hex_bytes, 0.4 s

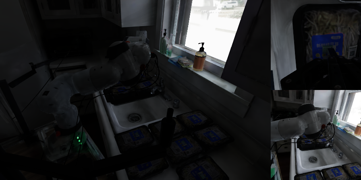R 43 541 1126, -1 100 -1, 38 -1 -92, 0. Camera 673, 0 53 85, 100 0 0

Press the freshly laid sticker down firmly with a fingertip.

8037F786F800800800FFF
